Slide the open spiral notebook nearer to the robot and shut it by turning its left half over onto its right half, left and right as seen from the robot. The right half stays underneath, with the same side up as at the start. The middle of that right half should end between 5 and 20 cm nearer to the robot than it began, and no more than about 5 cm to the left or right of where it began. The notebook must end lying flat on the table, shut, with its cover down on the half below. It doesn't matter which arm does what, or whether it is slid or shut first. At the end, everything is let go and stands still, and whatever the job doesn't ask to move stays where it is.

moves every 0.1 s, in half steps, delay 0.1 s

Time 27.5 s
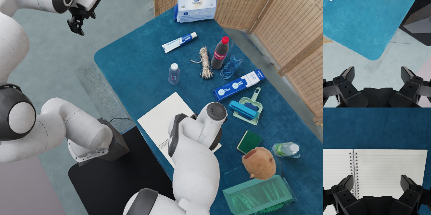C573 R544767301499600500561500421085e503630221 L420703400500600500455500411084e399621283

hold
hold
hold
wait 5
R511512527
R522522553
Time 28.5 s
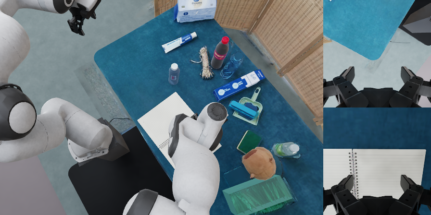C573 R544767301499600500561500421085e504630222 L420703400499600500455500411084e399621283

R533534577
R536536579
R532538567
R524546554
R512548525
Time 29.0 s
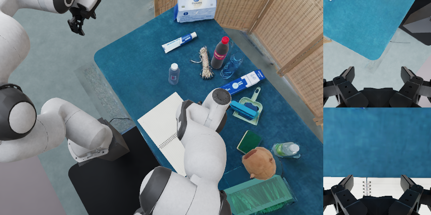C573 R551776318499600500561501421085e511641234 L420703400499600500455500411084e399621283

R504544508
R499524494
R497512493
R494502491
R490500486
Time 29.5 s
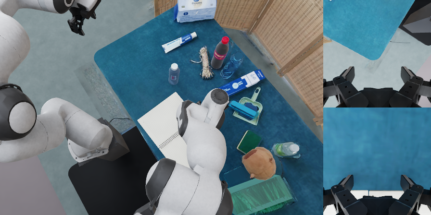C573 R551784320499600500561501421085e514647238 L420703400499600500455500411084e399621283

R479500481
R473500480
R470500480
R470500480501498498500
R470498480
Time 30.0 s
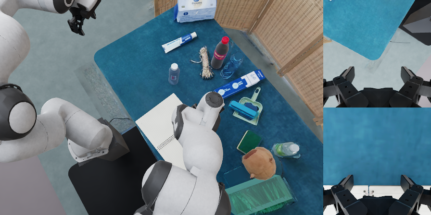C573 R546784317499600500562501421085e512644237 L420703400499600500455500411084e399621283

R470500480
R470500480497498501500
R471500483
R470500480
R468500479498498499500
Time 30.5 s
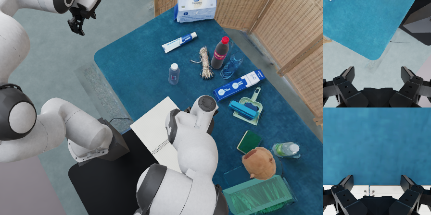C573 R539784313499600500563501423085e509641235 L420703400499600500455500411084e399621283

R470498480
R470498480
R472498481501498498500
R472500481
R483500489
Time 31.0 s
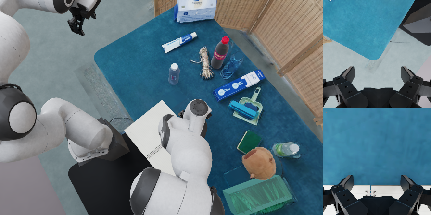C573 R531784309499600500565500424085e506638234 L420703400499600500455500411084e399621283

R494498494
hold
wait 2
R503466499
R504432501
R473410504490502501493
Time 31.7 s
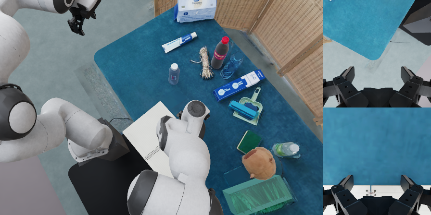C573 R530781308500600500565500424085e504637232 L420703400499600500455500411084e399621283

R438418507480504501493
R392462515467506502492
R377490519463508502500
R375508515460508500494
R379504520461508501500
